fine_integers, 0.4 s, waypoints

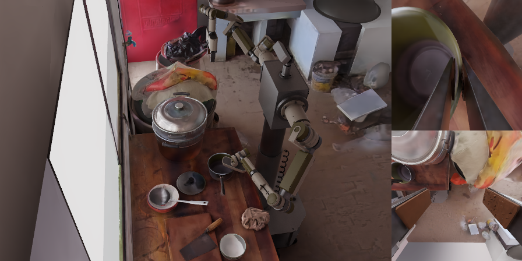R 307 -477 560, 0 0 -100, 1 -100 0, 84. L 247 74 77, -18 -48 -86, -85 52 -11, 6. Camera 735 1571 1932, -11 -71 -70, -99 16 0
30654,-47689,55992,-31394,-233,-23,8400,24711,7424,7655,12864,-23695,4915,628

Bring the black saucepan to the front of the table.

30649,-47692,55991,-31392,-231,-22,8400,24726,7157,7286,12698,-23767,5049,2240
